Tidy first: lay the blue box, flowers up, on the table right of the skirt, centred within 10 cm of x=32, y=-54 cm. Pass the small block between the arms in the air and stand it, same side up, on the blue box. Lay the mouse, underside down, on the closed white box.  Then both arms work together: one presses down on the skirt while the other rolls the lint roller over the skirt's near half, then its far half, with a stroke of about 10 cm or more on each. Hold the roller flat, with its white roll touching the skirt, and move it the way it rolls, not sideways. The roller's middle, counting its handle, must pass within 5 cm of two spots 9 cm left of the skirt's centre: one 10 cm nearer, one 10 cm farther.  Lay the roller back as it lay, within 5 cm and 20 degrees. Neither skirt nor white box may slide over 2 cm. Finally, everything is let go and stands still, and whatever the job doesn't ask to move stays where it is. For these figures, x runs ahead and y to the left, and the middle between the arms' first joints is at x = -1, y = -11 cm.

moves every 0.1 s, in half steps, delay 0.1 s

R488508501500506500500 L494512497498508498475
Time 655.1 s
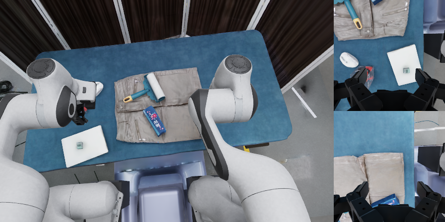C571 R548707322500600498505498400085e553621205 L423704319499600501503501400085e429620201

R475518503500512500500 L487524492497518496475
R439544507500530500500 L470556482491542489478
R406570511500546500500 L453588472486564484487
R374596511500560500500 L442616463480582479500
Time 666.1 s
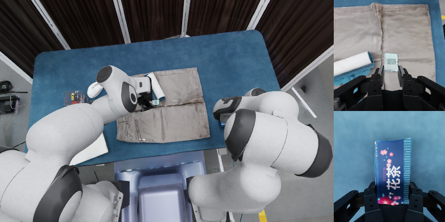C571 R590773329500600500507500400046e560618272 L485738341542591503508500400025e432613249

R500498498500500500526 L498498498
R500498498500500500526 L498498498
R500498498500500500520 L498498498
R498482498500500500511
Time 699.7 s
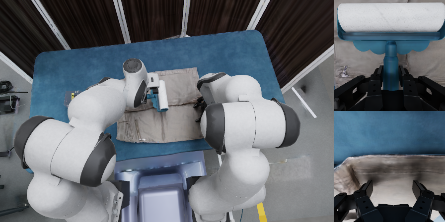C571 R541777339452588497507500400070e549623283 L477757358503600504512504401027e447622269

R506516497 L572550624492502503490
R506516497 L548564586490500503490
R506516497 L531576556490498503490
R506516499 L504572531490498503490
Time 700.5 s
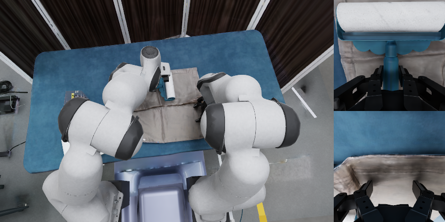C571 R541777339452588497507500400070e549623283 L484768376497600502511502401027e459636284

R506516497 L394518493492502513490
R506516497 L389516484492502513490
R506516497 L388514478492504513490
R506516499 L388512474492504513490
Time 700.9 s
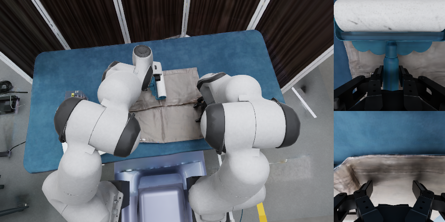C571 R541777339452588497507500400070e549623283 L470769377491600501513502401027e457635285

R506516499 L390512474492504513490
R506516499 L393512473493506511490
R506516497 L396514475493506511490
R506516497 L416504478493506509490
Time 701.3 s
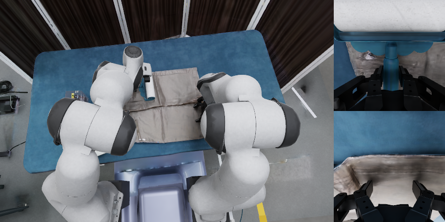C571 R541777339452588497507500400070e549623283 L455769375484599500513502401027e455634284

R506516499 L436492480495506505490
R506516497 L468472482496506503490
R506516499 L490454483496506500490
R506516499 L510452483496500498490
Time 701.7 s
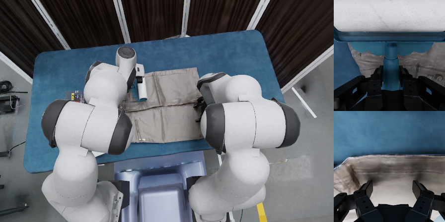C571 R541777339452588497507500400070e549623283 L446767374480598499513502401027e453632283

R506516497 L523456479494494497490
R506516497 L554468468494476497490
R506516497 L581478462494460497490
R506516499 L589494461495454495490
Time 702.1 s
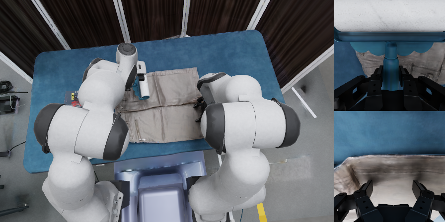C571 R541777339452588497507500400070e549623283 L451761373482598499518502402027e451629279

R506516499 L587506464495452495490
R506516497 L568520474495464495490
R506516499 L548530484494476497490
R506516499 L529552491494486497490
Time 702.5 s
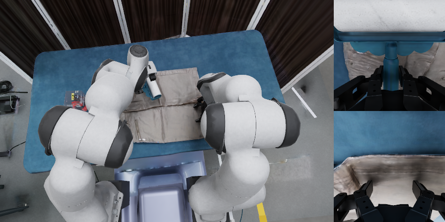C571 R541777339452588497507500400070e549623283 L464761368485599497537503407027e454628277

R506516499 L519570496494492499490
R506516499 L510572503494494499490
R506516499 L507568509
R506516499 L504550513
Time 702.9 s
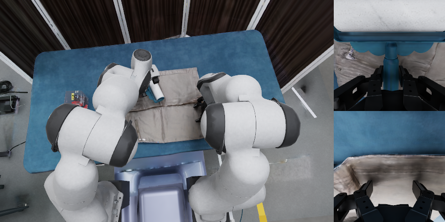C571 R541777339452588497507500400070e549623283 L466767365485599494540501409027e457631278

R506516499 L504532517
R506516497 L504520517
R506516497 L504518515
R506516497 L504520513
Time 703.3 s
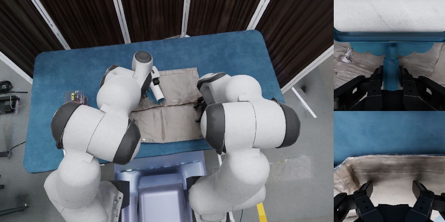C571 R541777339452588497507500400070e549623283 L466770365484599494541501409027e458632280

R506516497 L503518510
R506516497 L499518506
R506516499 L498514502
R506516499 L496508498
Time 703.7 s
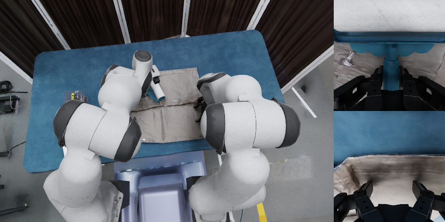C571 R541777339452588497507500400070e549623283 L467771367486599494543501410027e459634282

R506516499
R506516499 L499496496
R506516497 L500494496
R506516497 L500494496
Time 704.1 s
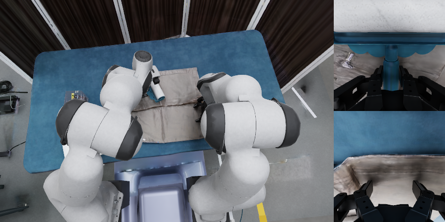C571 R541777339452588497507500400070e549623283 L467773367485599493542500409027e459635283

R506516497 L500494496
R506516497 L500494496
R506516497 L500494496
R506516499 L500496496
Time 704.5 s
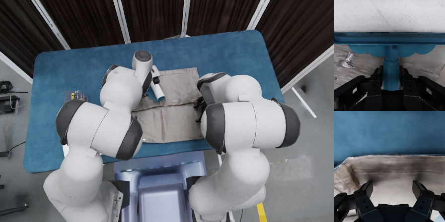C571 R541777339452588497507500400070e549623283 L467773367485599493542500409027e459635283

R506516499 L500496496
R506516497 L500496496
R506516499 L500496496500500500540
R506516497 L500496496500500500540
R506516497 L500496498500500500540
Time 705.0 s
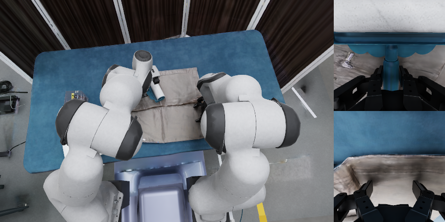C571 R541777339452588497507500400070e549623283 L467773367485599493542499409031e459635283

R506514497 L502494500502500498540
R506506499 L502480500502500498540
R506496497 L500466500502500498534
R506464499 L498428498502500500526
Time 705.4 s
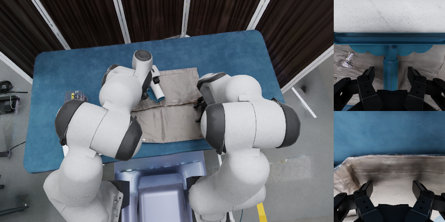C571 R541777339452588497507500400070e549623282 L467771367486599493542499409063e459634282

R506434499 L493394495502500500518
R507394505 L475374489502500502510
R509356511 L458366479
R508334519 L424382462
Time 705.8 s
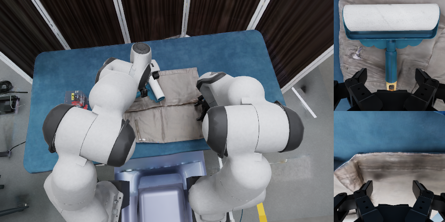C571 R542772340454589495510500400070e550621278 L467758368486599493540499408085e454628277

R509328525 L396400447
R513342528 L377420435
R514362532 L370432428
R515390526496504501500 L383444431
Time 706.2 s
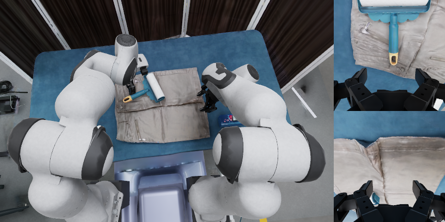C571 R543751347453588497509502400070e553615264 L452742363485599493540499409085e442620267

R513412522494502499500 L401452439
R513436512492502499500 L431466453
R510452503492502499500 L454476466
R509466495492502499500 L474490479
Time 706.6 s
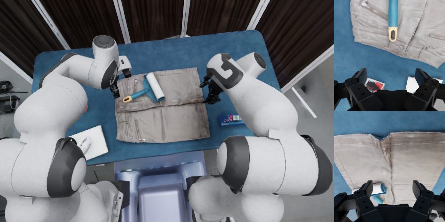C571 R544740352453588499509503400070e555614259 L438735356486599492542499409085e431615258

R509474489492502499500 L485498488
R508478485492502499500 L491502495
R508480485492502499500 L492504499
R508480485492502499500 L492502501
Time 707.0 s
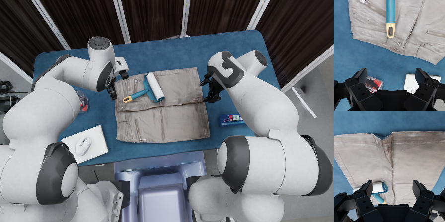C571 R544739353452588499509503400070e555614259 L436734354487599492542498409085e428614255

R508480485492502499500 L494502501
R507480489494502499500 L496500501
R503484492
R499490494
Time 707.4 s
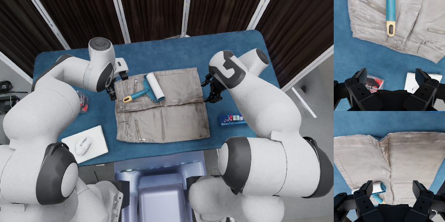C571 R546737352453588496508500400070e555614258 L435734354485599492541499409085e428614255

R496496498
R496502498
R496506498
R496506498
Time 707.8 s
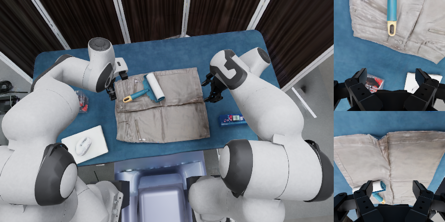C571 R546735352453588496508499400070e556613257 L435734354486599493542500409085e427614255

R498506498
R500506498
R502504500
R502504500
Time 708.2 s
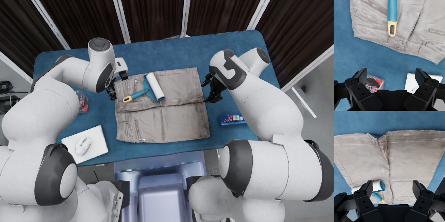C571 R545736351453588495508499400070e555613257 L435734354486599493542500409085e427614255

hold
hold
hold
hold
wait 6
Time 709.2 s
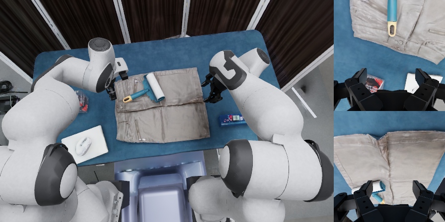C571 R545736351453588496508499400070e555613257 L435734354486599493542500409085e427614255

hold
hold
hold
hold
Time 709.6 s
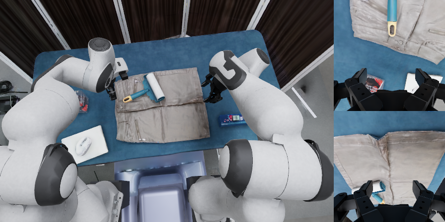C571 R545736351453588496508499400070e555613257 L435734354486599493542500409085e427614255

hold
hold
hold
hold
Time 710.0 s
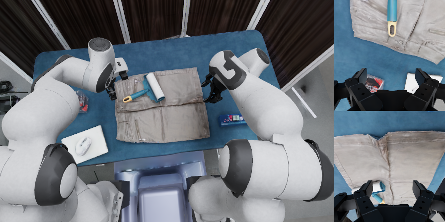C571 R545736351453588496508499400070e555614257 L435734354486599493542500409085e427614255

done
